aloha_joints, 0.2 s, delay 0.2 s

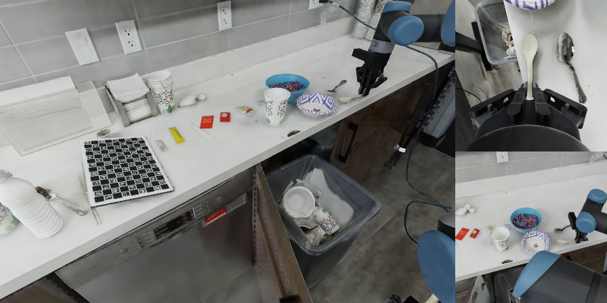R joints -224 -50 69 -107 -86 -123, 636 -397 32, 2 8 -100, 98 -18 0, 11. Camera 158 505 507, 66 -37 -65, -53 -85 -6
[-3.901, -0.874, 1.204, -1.864, -1.507, -2.150, 0.12]

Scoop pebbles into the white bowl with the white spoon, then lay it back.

[-3.901, -0.868, 1.214, -1.877, -1.508, -2.150, 0.00]
